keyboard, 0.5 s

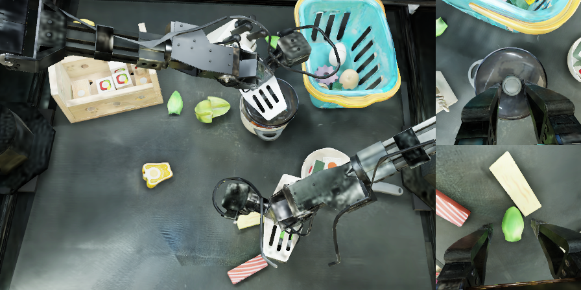R 135 810 149, 0 100 0, 30 0 95, 54. L 118 734 400, 45 86 23, 47 -2 -88, 27. Camera 826, 1 93 37, 100 -2 0

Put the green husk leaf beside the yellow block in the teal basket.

R> a1 r1 w1 L> x27
